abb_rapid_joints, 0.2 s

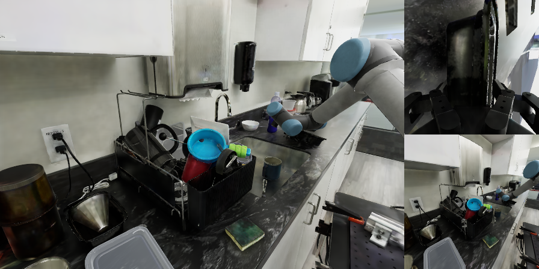R joints -215 -36 81 -152 -140 -23, 600 -478 203, -27 -74 -61, -21 -58 79, 61. Camera 282 675 588, 64 -68 -34, -73 -69 0
MoveAbsJ [-214.5,-36.4,81.1,-152.3,-139.8,-22.6], vmax, fine, tool0;
g_MoveTo 61.5;

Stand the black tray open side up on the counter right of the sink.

MoveAbsJ [-213.6,-36.0,81.1,-151.7,-140.1,-21.3], vmax, fine, tool0;
g_MoveTo 85.0;
